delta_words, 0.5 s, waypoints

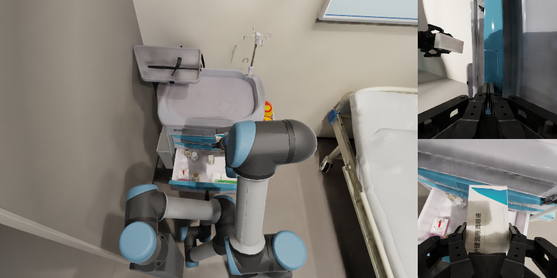R 100 999 650, -10 87 49, 98 0 20, 52. L 25 1312 497, 4 -58 82, 2 82 57, 1. Camera 1008, 2 82 57, 100 -3 0

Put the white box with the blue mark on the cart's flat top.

R left 4 up 38 near 5 cw 5 open 1 L right 0 tipaway 0 close 1
